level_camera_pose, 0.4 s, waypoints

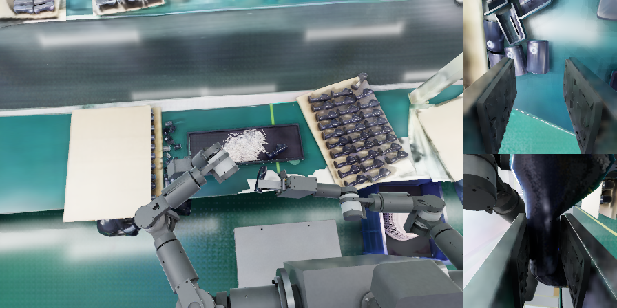R 98 944 162, -99 -13 6, -13 99 -1, 17. L -177 1091 218, -41 91 -8, 89 42 17, 28. Camera 1139, 0 96 27, 100 0 0
R524736291401487506487599499017 L456773304459591492589542517028

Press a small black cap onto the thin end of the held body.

R524736291401487506487599499000 L444775301459591490588542521028
